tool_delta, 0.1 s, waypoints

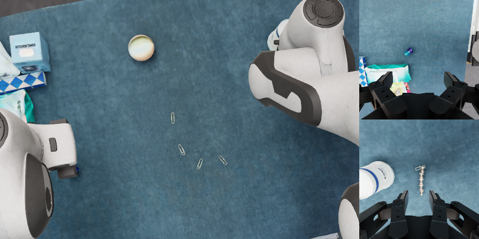R 240 1144 383, -1 100 2, -4 1 -100, 36. L -248 947 122, -1 100 -1, 21 -1 -98, 85. Camera 1248, 0 97 22, 100 0 0

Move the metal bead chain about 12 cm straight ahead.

R504508496498502500501
